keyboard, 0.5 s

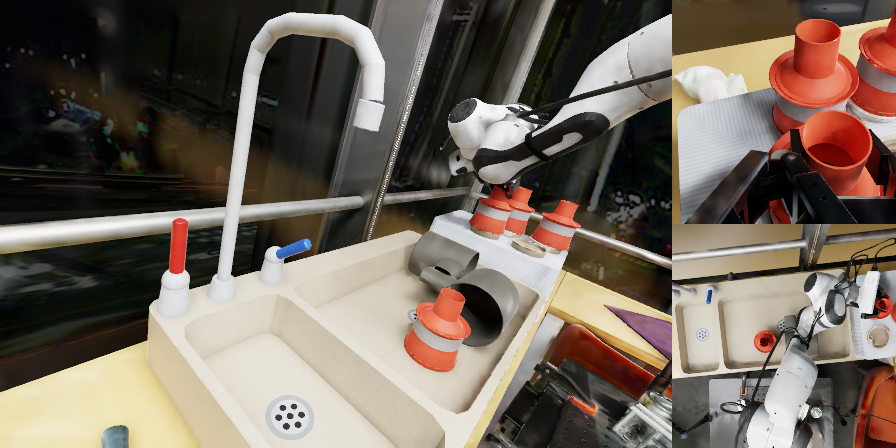R 535 129 945, 73 51 45, 53 0 -85, 47. Camera 428, 8 34 94, 97 -23 0

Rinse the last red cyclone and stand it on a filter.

> w1 z18
